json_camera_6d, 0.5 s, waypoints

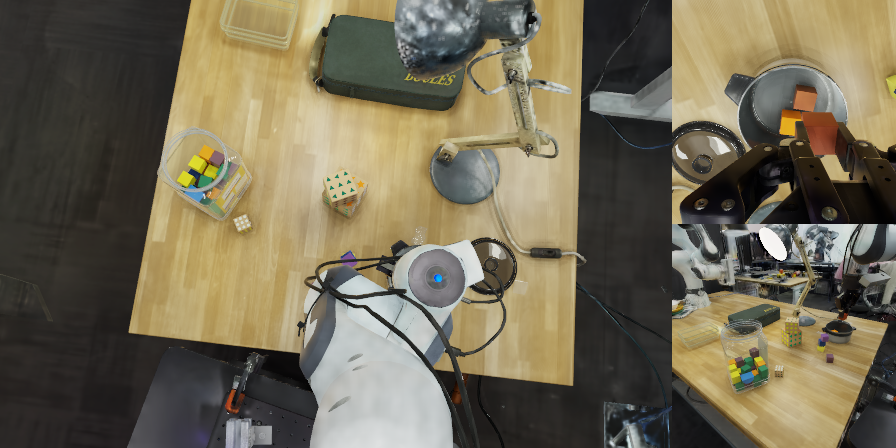R 137 102 968, 5 12 99, -90 -43 9, 25. Camera 1109, 0 -20 -98
{"arm": {"position": [0.137, 0.102, 0.968], "rotation": [-0.436, 0.896, -0.088, -0.899, -0.428, 0.094], "gripper": 0.025}}

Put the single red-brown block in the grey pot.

{"arm": {"position": [0.173, 0.111, 1.000], "rotation": [-0.541, 0.837, -0.083, -0.839, -0.533, 0.108], "gripper": 0.000}}
